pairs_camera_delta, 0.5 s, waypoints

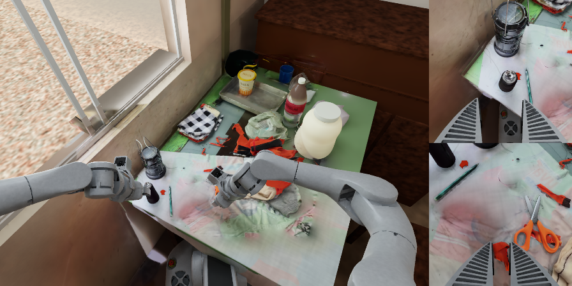R 8 232 1071, -28 39 88, 64 -61 47, 27. L -281 187 971, 0 29 96, 100 -7 2, 68. Camera 1025, -2 -63 -78

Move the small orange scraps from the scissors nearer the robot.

R: position x=+0 y=+19 z=+9 rotation rx=-0.5 ry=+0.0 rz=+0.3 grip=-6 | L: position x=+0 y=+0 z=+0 rotation rx=-0.2 ry=-0.3 rz=-0.3 grip=+2
